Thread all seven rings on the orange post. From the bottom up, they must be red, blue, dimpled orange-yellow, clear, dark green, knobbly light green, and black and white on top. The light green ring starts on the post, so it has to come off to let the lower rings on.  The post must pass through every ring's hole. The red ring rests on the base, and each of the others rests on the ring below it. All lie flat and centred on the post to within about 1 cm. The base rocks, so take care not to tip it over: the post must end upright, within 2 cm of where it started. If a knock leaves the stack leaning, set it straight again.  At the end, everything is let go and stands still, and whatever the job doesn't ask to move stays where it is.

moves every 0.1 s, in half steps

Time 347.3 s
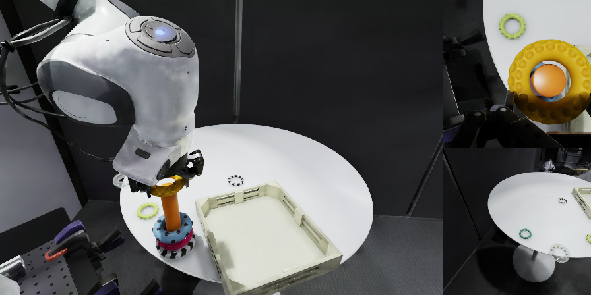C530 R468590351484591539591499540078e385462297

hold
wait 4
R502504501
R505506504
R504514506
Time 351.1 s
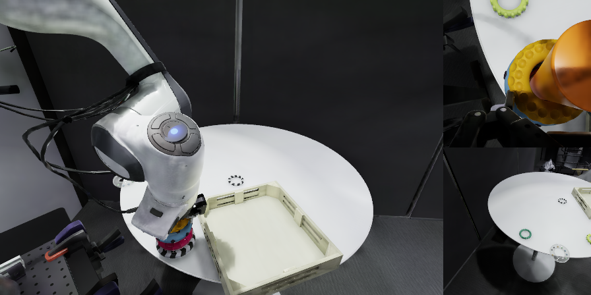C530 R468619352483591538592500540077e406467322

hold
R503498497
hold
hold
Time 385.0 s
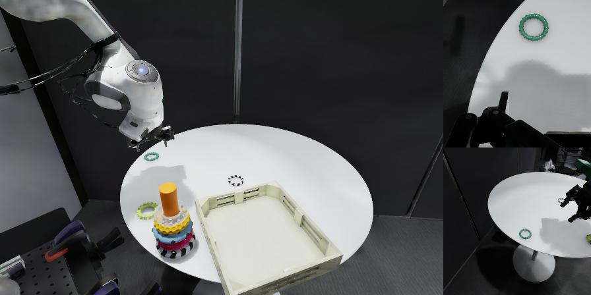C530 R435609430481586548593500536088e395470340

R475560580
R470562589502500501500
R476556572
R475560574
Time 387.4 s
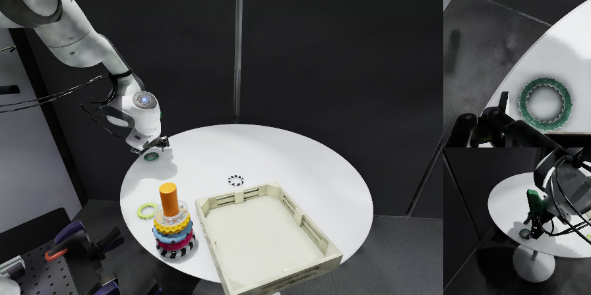C530 R421635466480584550594501535088e399496370

R489526501
R489526501
R489526501
R489526501
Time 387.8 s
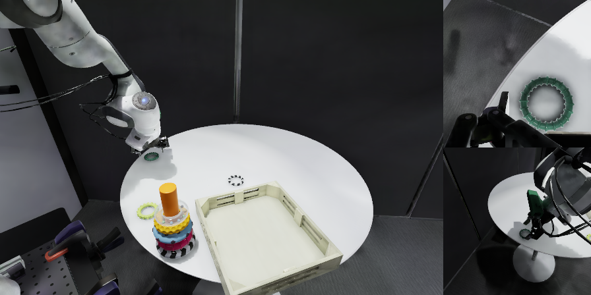C530 R421636466480584551594501535088e399496370

R491522501
R494516504
R500508506
R503502505
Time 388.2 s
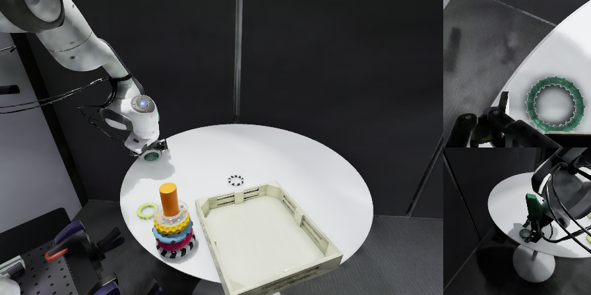C530 R419639466480584550593501536088e399498371

R506498502
R506496500
R503498497
hold
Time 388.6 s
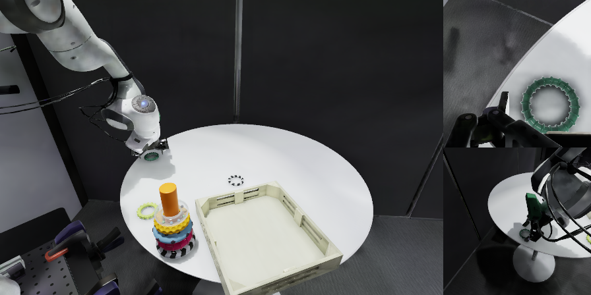C530 R420639467481584550593500535088e399498372

R497498497
R496498499
R497498497
R497498497
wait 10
R500496500502500501460
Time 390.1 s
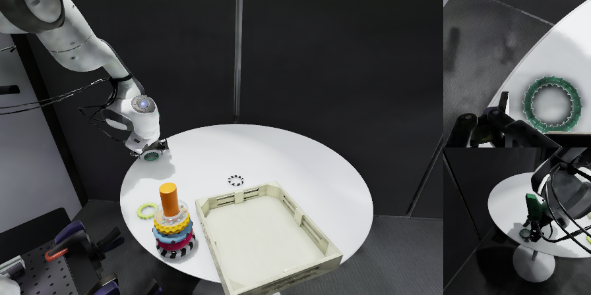C530 R420639466480584550593501536087e399498372

R500496500502500501460
R500496500502500501460
R500498500502498501467
R500498500500498500477
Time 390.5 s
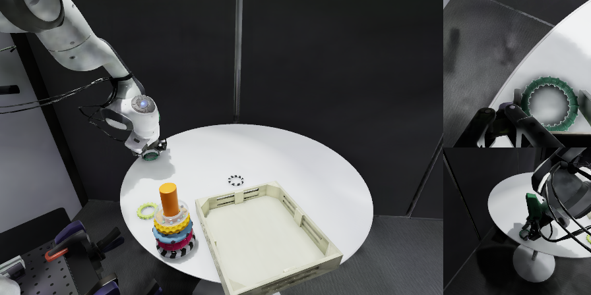C530 R420638466480584550593501536064e399498371

R501500498500500500479
R503500499500500500479
R503500499500500500479
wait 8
R499472497
R499444496
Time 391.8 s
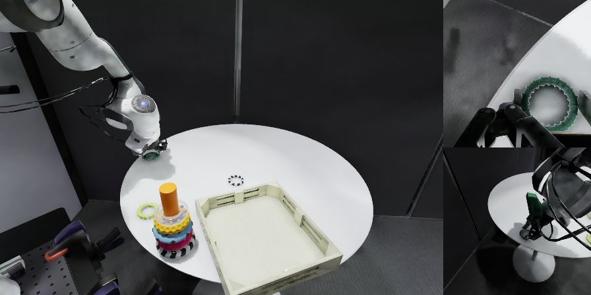C530 R420637466480584551593500536064e399496370

R516420459
R530406422
R539414397
R539428389
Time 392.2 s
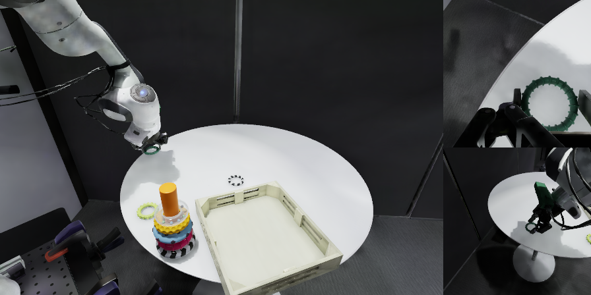C530 R424627461481584552593499536064e398489364

R534440393
R519458418
R517462423
R521462425
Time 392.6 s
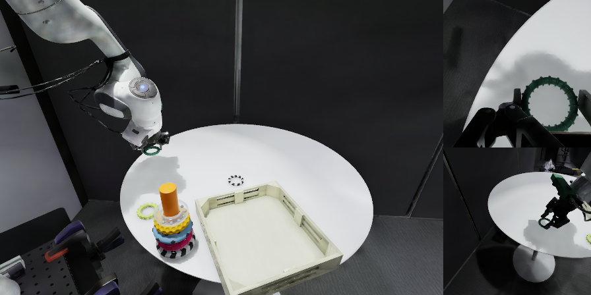C530 R429619446480584551594501535064e399479353

R527458418
R525462432
R527458431
R528456429
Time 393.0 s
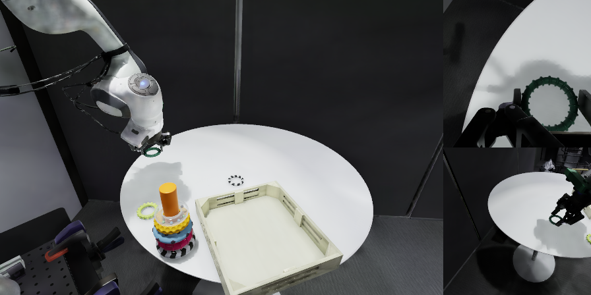C530 R432615437480584551594501535064e398474347

R532454422
R526460435
R529456434
R529454432
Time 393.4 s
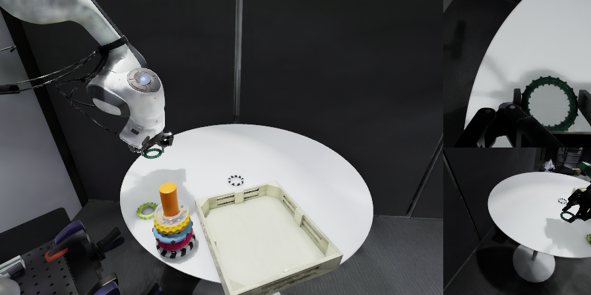C530 R437610426480584551594501535064e397470338

R534452425501500498490
R529458438
R528456436
R529454432
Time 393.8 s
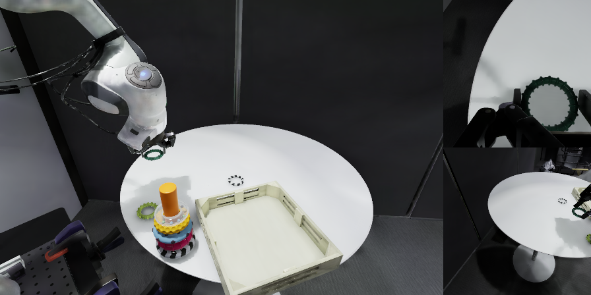C530 R441605414480584551593500536064e395466329

R536450425
R531456439
R532454437
R532452435
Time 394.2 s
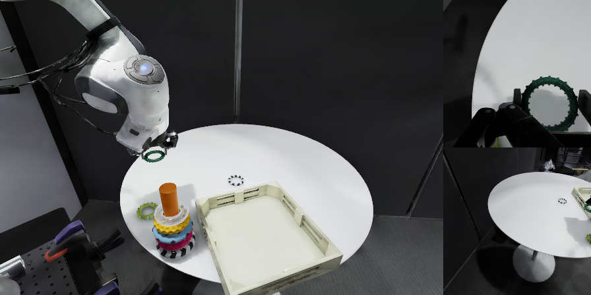C530 R445599404480584551593500537064e392463320

R537450428
R534454442497506501490
R536452438499506502490
R536452436498506499490
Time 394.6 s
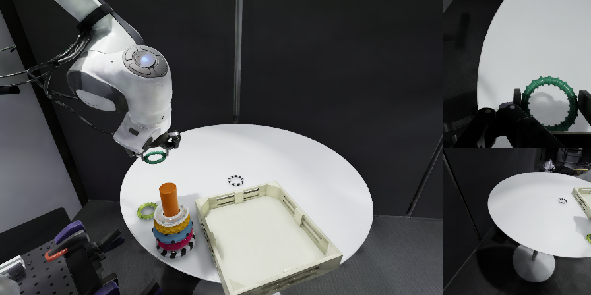C530 R449595395480583551593500537064e390462313

R541450427498506499490
R537456441498506499490
R538456437500506500490
R539456433
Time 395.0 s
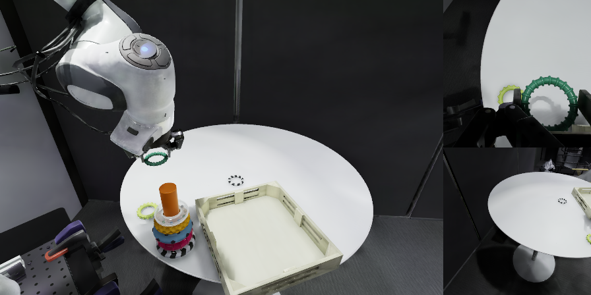C530 R452590385480583551593500537064e386461305

R545456422498506499490
R542462436498506499490
R546468433498506499490
R547474429496506499490
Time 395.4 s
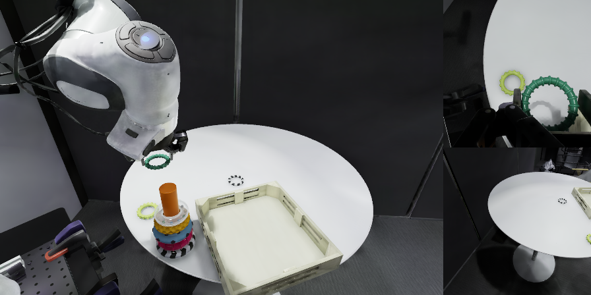C530 R457585373480583552593500536064e382462300

R552478420496506499490
R549482434
R549488441
R547494448
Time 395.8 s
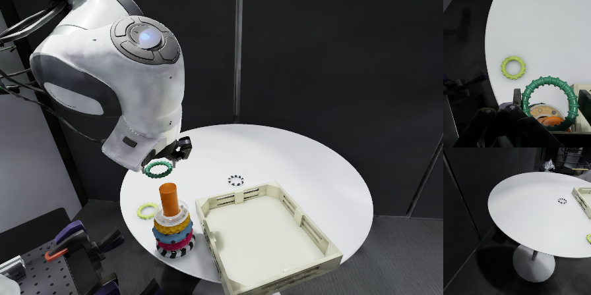C530 R460584363480583552594501534064e380462297

R548500453
R545500460
R542508474
R539514484
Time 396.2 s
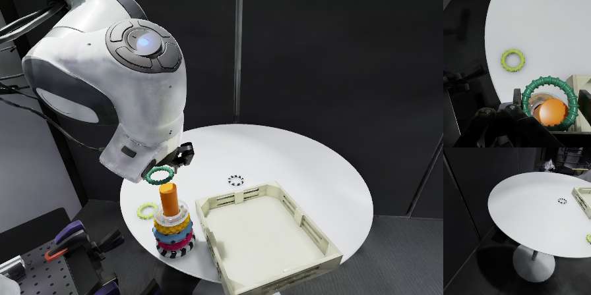C530 R462584359481582553594500534064e381462297

R535520489
R537524491
R539524492
R540520494
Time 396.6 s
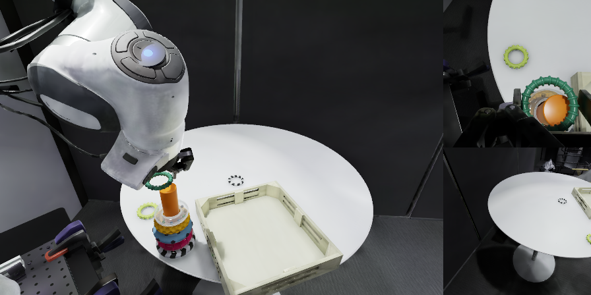C530 R461587358479583552593502535064e382462298

R539514498497504497490
R535510501497504495490
R537506502497504495490
R537504502497504495490
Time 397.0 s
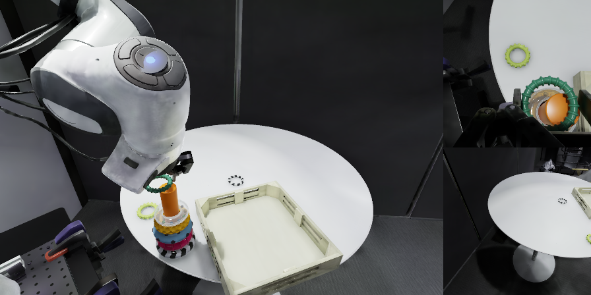C530 R461588357478583552593502536064e383462299

R537504502497506495490
R537504502497506495490
R537504502497506495490
R537504502497504495490
R533504503497504495490
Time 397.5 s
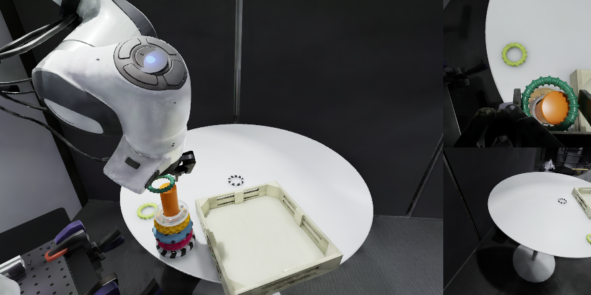C530 R462588357480583552594501535064e384462299

R526504504
R516504503
R508502503
hold
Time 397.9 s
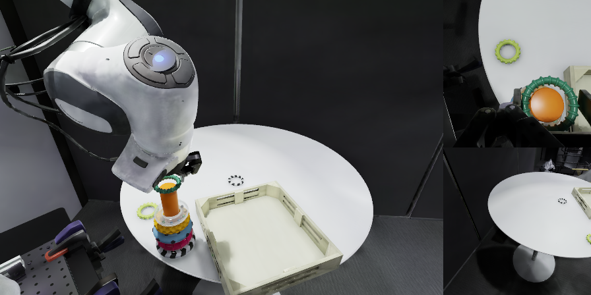C530 R466589358481584551594500534064e386462301

hold
R497496501
R496496501
R496496501
R496496501
R496496501
R496496501
R496496501
R496498501
R496498501
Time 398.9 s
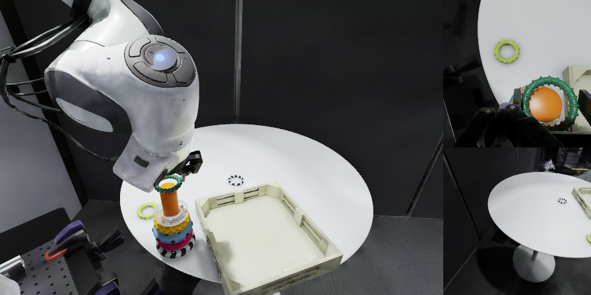C530 R466589358482584551594500534064e386462301

R496500501
R494500498
R496502499
hold
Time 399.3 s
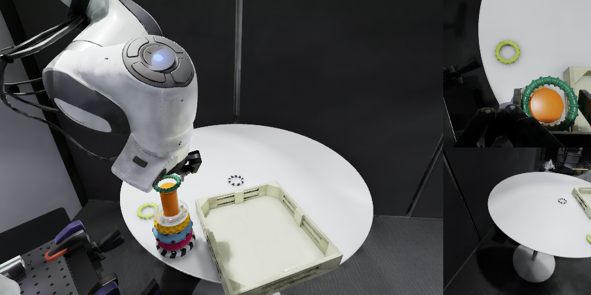C530 R466589358481584551594500534064e386462300

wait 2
R500502500
R500504500
R500508500
R502514501
R504520501
R506524500
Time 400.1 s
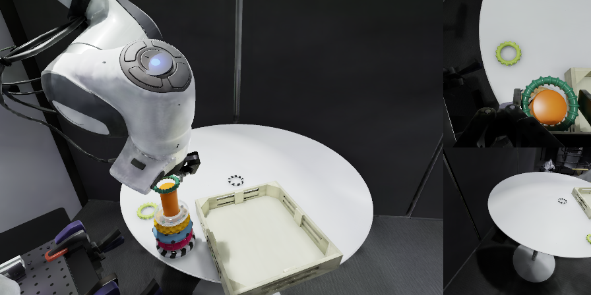C530 R465590358481583552594500533064e386462300

R506530500
R507528498
R509530499
R509530499
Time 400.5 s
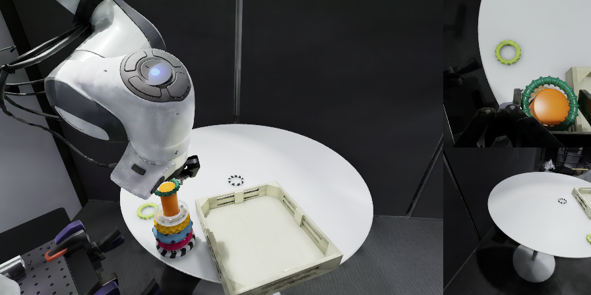C530 R465592358482583553594500533064e387462302

R509530499
R507532498
R507534498
R507532498
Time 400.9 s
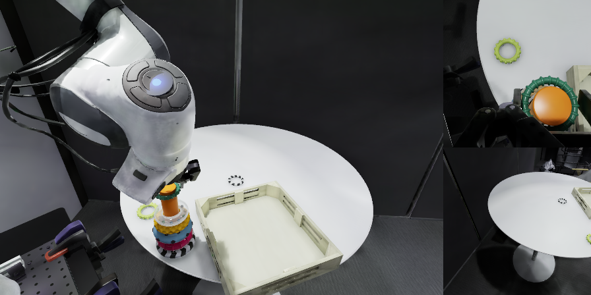C530 R465595358482583553594500533064e389462303

R507532498
R507532498
R507532498
R508532496
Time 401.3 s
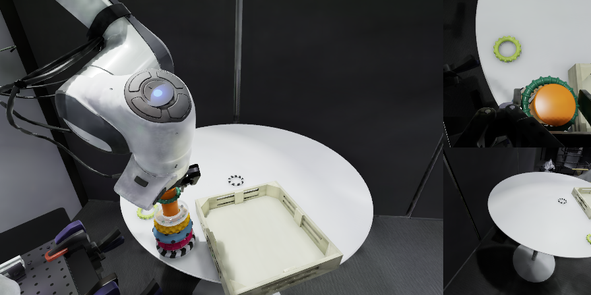C530 R465597358482583553594500533064e392462305

R506534496
R506534496
R506534496
R505534497
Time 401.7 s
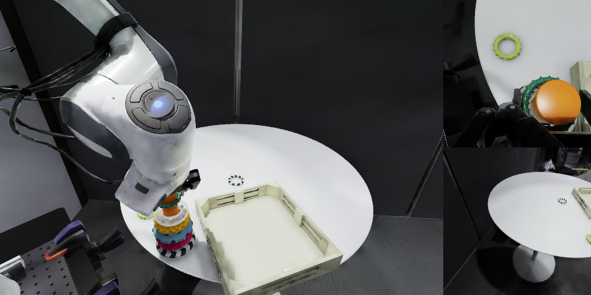C530 R465600358482583553594500533064e394462307

R505534497
R506534496
R506534496
R508530496
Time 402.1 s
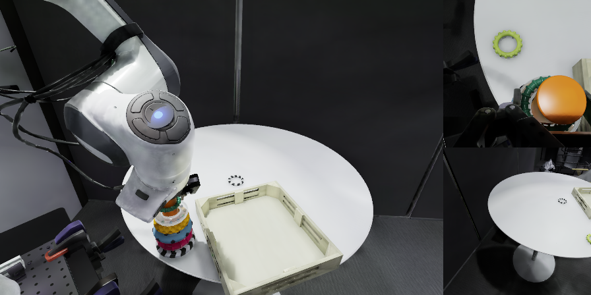C530 R464603358482583553594500533064e396463309

R507524498
R509518499
R509514499
R511512499
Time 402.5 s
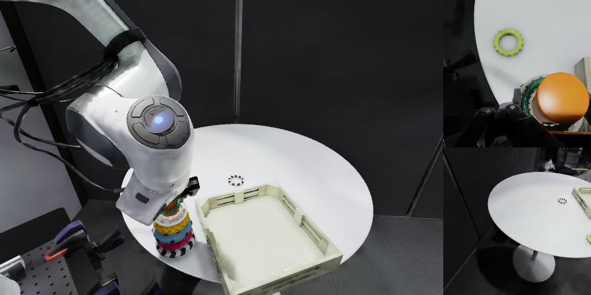C530 R464605357482583552594500533064e397463310

R511512499
R511510499
R508508501
R504506499
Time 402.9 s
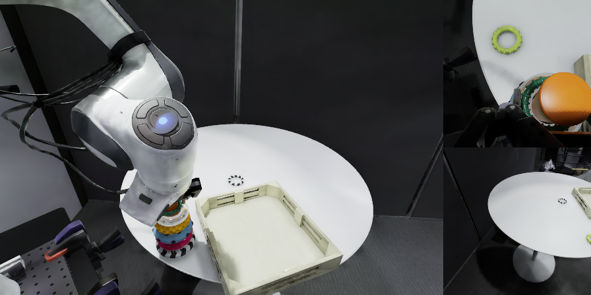C530 R465606357482584551594500534064e398463311

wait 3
R499494502
R499494502
R499496502
R497496501
R497496501
R497496501
R497496501
R497496501
R497496501
R497496501
